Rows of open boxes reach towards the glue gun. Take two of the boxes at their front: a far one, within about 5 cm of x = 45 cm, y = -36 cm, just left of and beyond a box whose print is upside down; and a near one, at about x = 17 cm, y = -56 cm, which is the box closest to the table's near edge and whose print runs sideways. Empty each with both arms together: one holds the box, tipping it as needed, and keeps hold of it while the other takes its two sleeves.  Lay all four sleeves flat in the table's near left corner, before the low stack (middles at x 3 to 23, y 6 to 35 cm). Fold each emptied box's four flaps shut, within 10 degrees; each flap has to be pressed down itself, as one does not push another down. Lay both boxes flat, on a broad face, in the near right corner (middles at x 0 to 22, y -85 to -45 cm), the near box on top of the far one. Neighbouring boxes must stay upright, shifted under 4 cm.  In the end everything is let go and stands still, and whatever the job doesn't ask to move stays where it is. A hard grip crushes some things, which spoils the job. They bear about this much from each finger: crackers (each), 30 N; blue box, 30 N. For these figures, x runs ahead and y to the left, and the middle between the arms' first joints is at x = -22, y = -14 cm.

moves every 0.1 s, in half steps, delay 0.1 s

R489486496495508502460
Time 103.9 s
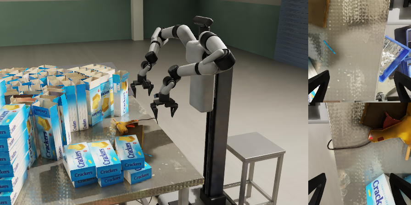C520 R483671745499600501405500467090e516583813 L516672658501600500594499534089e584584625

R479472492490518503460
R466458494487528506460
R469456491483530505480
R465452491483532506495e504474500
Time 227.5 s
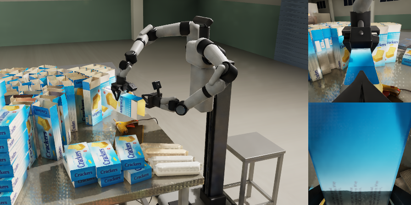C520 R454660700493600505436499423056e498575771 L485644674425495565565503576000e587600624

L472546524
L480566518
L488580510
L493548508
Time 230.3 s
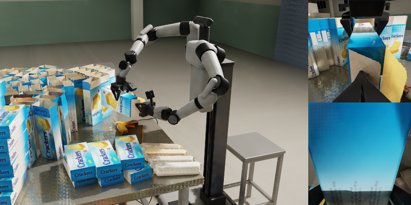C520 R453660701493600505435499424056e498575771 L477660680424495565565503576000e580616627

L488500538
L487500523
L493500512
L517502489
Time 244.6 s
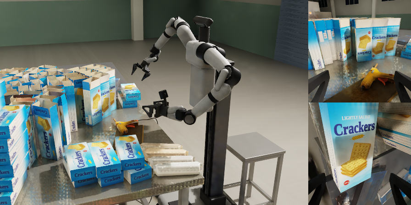C520 R469669847446584490419445478090e543566822 L494656667424495564564501577089e592603624

hold
hold
hold
hold
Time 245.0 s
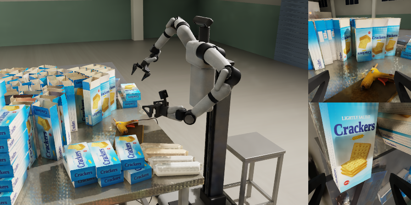C520 R469669847446584490419445478090e543566822 L494656667424495564564501577089e592603624

hold
hold
hold
hold
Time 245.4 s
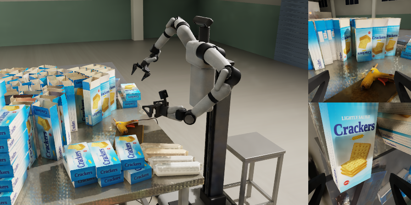C520 R469668847446584490419445478090e543566822 L494656667424495564564501577089e592603624

done
